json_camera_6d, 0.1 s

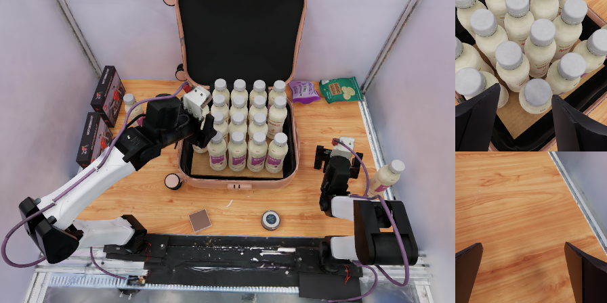R 386 20 995, 41 -64 66, 91 19 -37, 87. L -60 -75 824, 62 -36 70, 74 57 -36, 56. Camera 961, -2 -51 -86
{"right": {"position": [0.386, 0.020, 0.995], "rotation": [-0.109, -0.747, -0.656, 0.908, 0.194, -0.372], "gripper": 0.087}, "left": {"position": [-0.060, -0.075, 0.824], "rotation": [0.270, -0.737, -0.620, 0.739, 0.571, -0.357], "gripper": 0.056}}

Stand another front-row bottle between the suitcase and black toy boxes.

{"right": {"position": [0.386, 0.020, 0.995], "rotation": [-0.109, -0.746, -0.657, 0.908, 0.195, -0.372], "gripper": 0.087}, "left": {"position": [-0.049, -0.052, 0.839], "rotation": [0.331, -0.744, -0.580, 0.709, 0.602, -0.368], "gripper": 0.057}}
